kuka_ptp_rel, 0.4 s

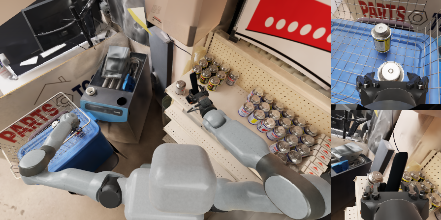R joints -62 -70 41 128 137 0 12, 541 -138 176, 87 21 -46, 40 -83 39, 53. L joints 113 11 -51 -77 -151 14 -51, 403 720 -225, 14 45 -88, 91 -42 -8, 89. Camera -13 -2 945, 47 2 -89, 5 -100 0

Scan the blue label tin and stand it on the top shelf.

R: GRIP(12.6)
L: PTP_REL {A1 -0.03, A2 -0.03, A3 0.00, A4 -0.06, A5 0.06, A6 -0.02, A7 -0.02}
L: GRIP(48.7)
